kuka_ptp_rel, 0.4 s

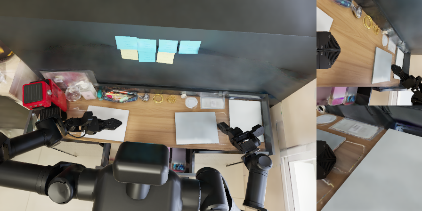R joints 30 -35 -32 -104 -129 43 -40, 367 -396 13, 59 35 -73, -63 -37 -68, 0. L joints 62 94 16 -116 47 -18 -23, 308 166 90, 27 -82 -50, -95 -31 0, 0. Camera 19 -48 1214, 34 1 -94, 8 -100 2

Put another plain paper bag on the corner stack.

R: PTP_REL {A1 -0.38, A2 0.25, A3 1.69, A4 -0.99, A5 1.05, A6 1.23, A7 1.53}
